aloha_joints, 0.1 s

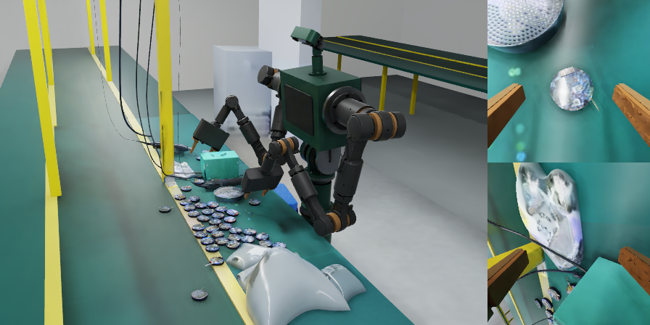R joints 120 -115 90 132 -29 -119 -108, 353 -428 82, 55 0 -83, -83 2 -55, 72. L joints -98 -101 163 -126 -6 104 10, 253 2 43, 4 -55 -84, -100 -5 -1, 66. Camera 921 1670 832, -33 -88 -34, -94 35 0
[-1.714, -1.766, 2.853, -2.194, -0.106, 1.823, 0.171, 0.91, 2.096, -2.014, 1.564, 2.308, -0.503, -2.071, -1.886, 1.00]

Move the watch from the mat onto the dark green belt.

[-1.656, -1.799, 2.845, -2.189, -0.042, 1.835, 0.184, 0.91, 2.098, -2.010, 1.569, 2.311, -0.498, -2.074, -1.889, 0.99]
